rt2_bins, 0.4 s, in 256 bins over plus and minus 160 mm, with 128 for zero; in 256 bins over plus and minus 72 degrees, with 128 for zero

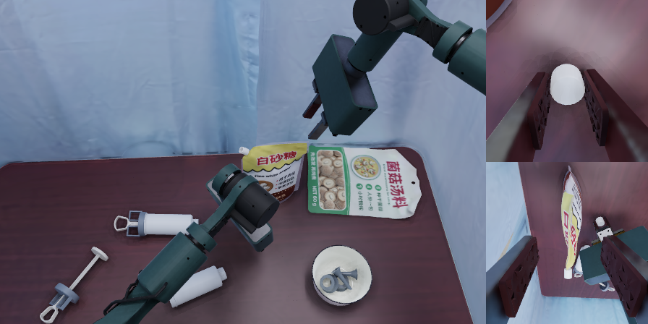R 578 -116 260, -2 34 -94, -100 -9 -1, 39. L 476 9 33, 13 -13 -98, -81 -58 -4, 20. Camera 88 32 918, 53 -2 -85, -4 -100 0

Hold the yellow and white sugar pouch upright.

0 126 128 126 128 128 128 137 129 124 113 127 128 128 152
